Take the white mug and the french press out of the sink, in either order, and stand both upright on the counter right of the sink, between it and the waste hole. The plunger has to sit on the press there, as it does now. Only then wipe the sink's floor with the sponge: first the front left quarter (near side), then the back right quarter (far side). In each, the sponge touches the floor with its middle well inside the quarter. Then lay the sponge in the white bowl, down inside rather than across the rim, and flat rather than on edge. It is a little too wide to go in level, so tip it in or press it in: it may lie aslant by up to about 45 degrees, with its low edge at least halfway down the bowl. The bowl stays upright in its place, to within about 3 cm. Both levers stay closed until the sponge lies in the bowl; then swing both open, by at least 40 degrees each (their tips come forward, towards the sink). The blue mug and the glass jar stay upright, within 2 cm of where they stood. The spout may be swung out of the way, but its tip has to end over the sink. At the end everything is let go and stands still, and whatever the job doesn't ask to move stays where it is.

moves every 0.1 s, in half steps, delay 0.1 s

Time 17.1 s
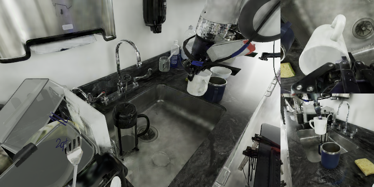C531 R547568383490596526407500462007e643458305

R581468536501516496493
R590466547501518496493
R576470539501514496493
R579472542501514496493
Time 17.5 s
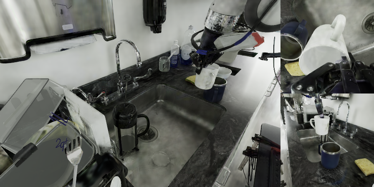C531 R557564390492596526405500470007e648458303

R581474544502516494493
R589474551502518494493
R575476543502514494493
R576472547504514495493
